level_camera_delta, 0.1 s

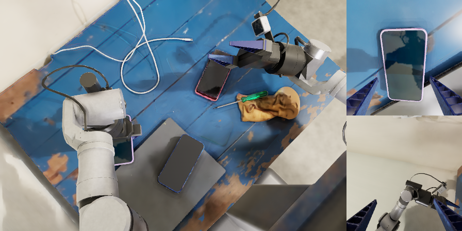R 120 651 326, -92 -38 4, -37 92 13, 102. L -172 859 134, -1 100 -3, 99 2 12, 96. Camera 907, 0 97 23, 100 0 0

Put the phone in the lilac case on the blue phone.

R500500500500500500501 L501507501501500499501
